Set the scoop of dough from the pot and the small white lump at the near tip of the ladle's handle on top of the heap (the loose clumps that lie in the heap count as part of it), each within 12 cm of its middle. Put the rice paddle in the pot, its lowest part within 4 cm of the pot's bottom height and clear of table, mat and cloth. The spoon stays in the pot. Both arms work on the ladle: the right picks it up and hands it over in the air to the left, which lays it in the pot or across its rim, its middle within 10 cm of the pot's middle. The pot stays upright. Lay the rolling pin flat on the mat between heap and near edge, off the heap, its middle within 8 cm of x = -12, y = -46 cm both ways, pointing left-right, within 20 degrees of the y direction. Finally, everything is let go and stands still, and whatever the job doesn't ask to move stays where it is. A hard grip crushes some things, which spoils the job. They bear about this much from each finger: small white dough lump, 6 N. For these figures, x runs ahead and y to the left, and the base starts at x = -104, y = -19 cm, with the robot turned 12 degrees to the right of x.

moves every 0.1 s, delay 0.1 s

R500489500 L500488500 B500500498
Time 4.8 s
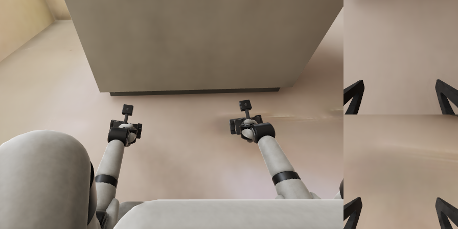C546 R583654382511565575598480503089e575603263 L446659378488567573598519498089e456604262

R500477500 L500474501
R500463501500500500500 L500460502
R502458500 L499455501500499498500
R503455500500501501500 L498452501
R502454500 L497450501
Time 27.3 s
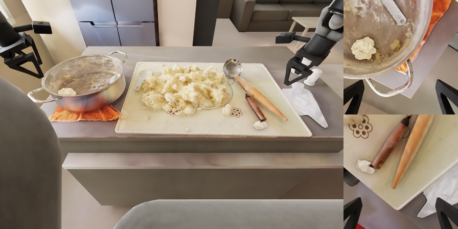C546 R599581371489599509572501569089e607519283 L395573371521597512551500414089e418524279

B519495501
B519495501
B519495501
B519495501
B519495501
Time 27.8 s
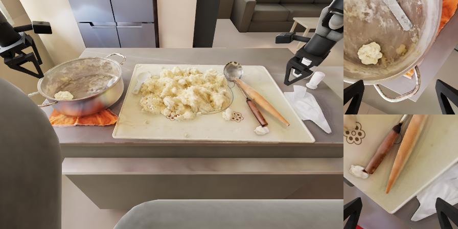C547 R599582371489599509571501570089e608520283 L395575368521597512552500415089e419526277

B519495501
B519495501
B519495502
B519495502
B519495501
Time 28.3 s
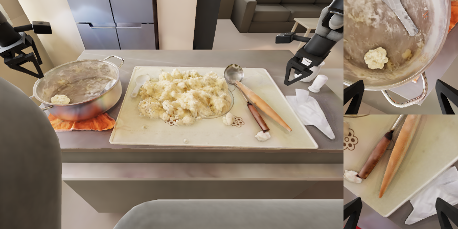C546 R598581371489599509572501569089e605519283 L394573371521597512551500414089e417524279

B519495501
B519495501
B519495501
B519496501
B519496501
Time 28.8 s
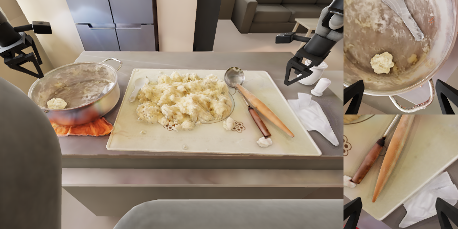C546 R601582371490599509573501568089e607520283 L397574373521597512550500413089e419525281

B519496502
B519495502
B519495501
B518495501
B518495501
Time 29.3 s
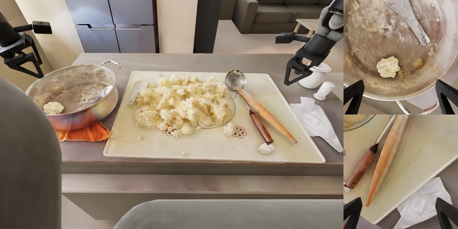C546 R599580369490599509573501569089e606518281 L395572371521597512550500413089e417524279

B518495501
B519495501
B519495501
B514496501
B509497501
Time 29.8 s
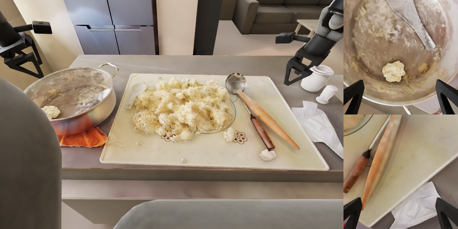C546 R601580371489599509572501569089e609518283 L398573371521597512551500414089e420524279

B505498501
hold
hold
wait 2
R498503496501502500494 L497505499497502506500
R496507492501505500494 L493511498494503512500
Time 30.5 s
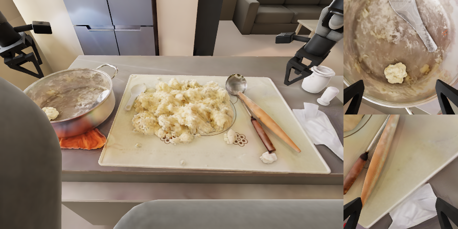C546 R600580369490599510573501569088e608518281 L396572370519597511550500414089e419523279

R494513487501508501488 L494515498493505514500
R498517484500510501488 L495517498492505514500
R497520481500510501488 L493516497492505514500e510496509
R496521480500511500489 L495516498492505514500e511495510
R497522480500511500488 L493513501494504513500
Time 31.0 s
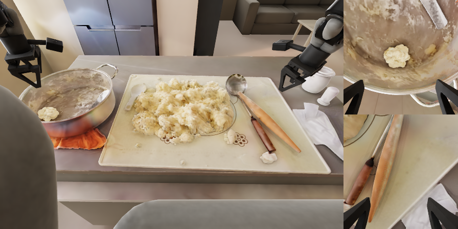C546 R596585364490598515581500559067e611522278 L391581368495600497544499410089e422524282

R498524480500510501488 L494511502495504512500
R500524481499509501488e508510491 L494516500496503511500
R500525481498508500492e505503492 L494521499496503509500
R501521486500508500500 L493526499497502508500e508504509
R502514492502507500500 L495530498497502506500e509506510
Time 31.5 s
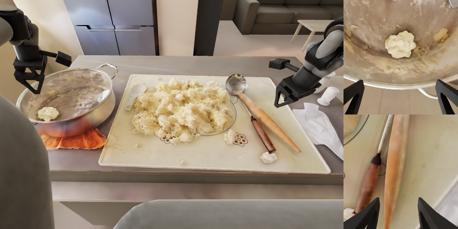C546 R593596355491598516589501545046e615530275 L387587368475596491538501408089e425525285

R502512492500504500500 L498521498497501503500
R502513492500503500500 L500514502
R502511494500503500500e500494496 L499514501
R502512493499503500500e500493497 L499515501
R504508496500503499500 L499516499
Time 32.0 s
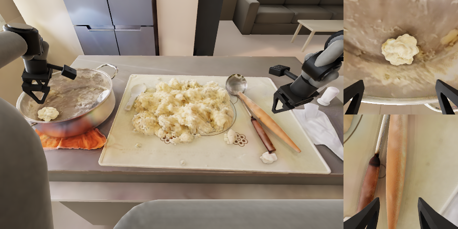C546 R592602352491598517592502540046e617531273 L386597367470595488537500407089e427528288

R504500502503503499500 L499513499
R504502498 L499510500
R503504497 L499509501
R501506496499501500500 L499509501e505500504
R501507496 L500510500e505500504
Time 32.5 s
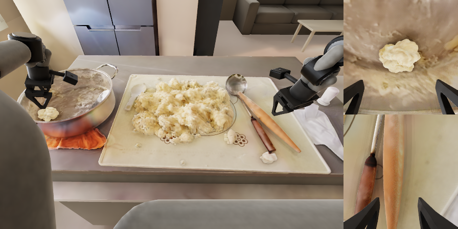C546 R593603352492598520593500537046e617530272 L384602367470595488537500407089e427530289

R501507496499502500500e499493499 L502508499
R501505497e499493499 L503502502
R503499500 L502501502
R501493505 L502501502
R501497502 L501501501
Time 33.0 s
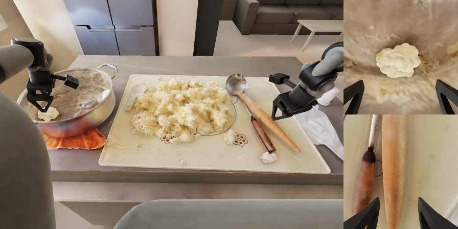C546 R593606350492598518594501535046e616529272 L384605366470595487537499407089e428531290

R501498501
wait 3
R497509501 L497511499501502500500
R493520501501500501500 L493522499501504500500
R493524500 L492524497500503500500
R495524498 L492522494
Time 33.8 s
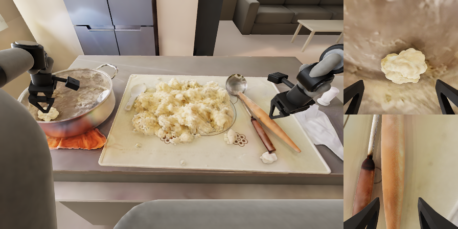C546 R592608352492597521594501535046e616531273 L383609367470595490534501406089e428533290

R498518500 L496515498
R497516501 L497512500
R497513500 L497509499
R498511499 L499507498
R498506498499500500494 L500503499500501500494
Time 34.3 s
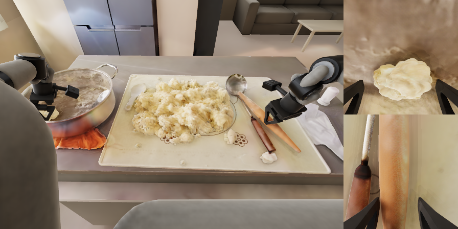C546 R591615353492597521594500535046e615535274 L381616366470595490533501406089e429537291

R498504498499500500494e498496502 L499501500500501500494
R498503498499499500488e498496502 L499500499500500500488
R498501499499499500488 L499499499500500500488
R498497502500499501488 L498499499500500500488
R497498500500500501488 L498499499500499501488
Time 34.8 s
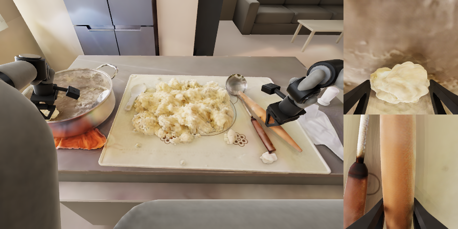C546 R591618352492598519594501535032e615535275 L381616366470595490532501405070e429537291

R499499500500500501494 L499500499500500500488
R501500499500500500494 L499499499500500500488
R501499499500500500494 L498499498500499500488
R500499499500500500504 L499500498499499500488
L499500499499500500488
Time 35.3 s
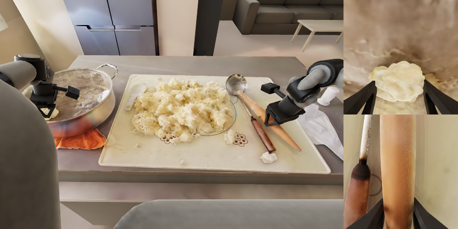C546 R591617352492598519594501535032e615535275 L381616367470595491532501405056e429537291

L500500499499500500488
L501502498499500500488
L502502499499500500488
L502501499499500500494
L502502499499500500494
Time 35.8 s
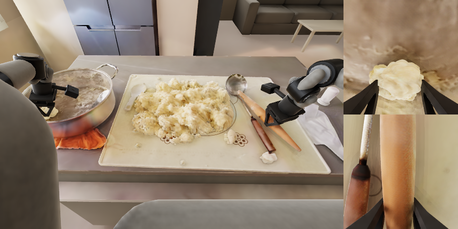C546 R591617352492598520594501535032e615535275 L380615367470595491533502406052e429537291

R500493500 L504493500499500500494
R500486500 L507486500499500500504
R501481499 L509473501
R503480498 L510461505501499499504
R503486498 L505466505502499500504
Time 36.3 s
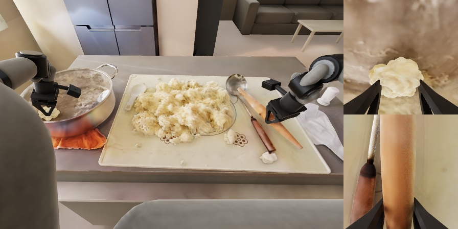C546 R590613352491598520594501535032e615532274 L384613365470595488532498405045e428534290

R504478496 L509454510505499496504
R504468492 L515446508504499492504
R507456492 L518436510505499491504
R509452492 L519432513506500490504
R507469495e499477490 L513455509505500494504
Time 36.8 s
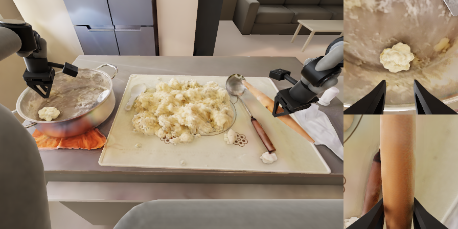C546 R591600349490598519594502535032e616525271 L391592368481598491533498406033e427525287

R505487498e498487496 L504478505503500498504
R502500498 L500492502502500500504
L500497500501500500504
L500495501501500500504
L499494502501499500504
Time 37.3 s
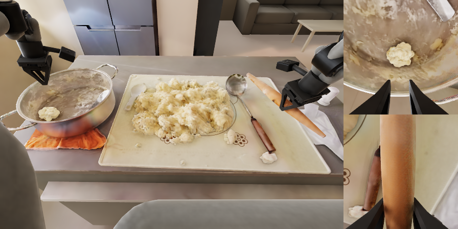C546 R592594349492598520594500535032e616520268 L394584370484599494532500405022e426521285

L499495502501499500504
L500496502501500500504
L500496501501500500504
L500497501500500500504
L499498500500500500504
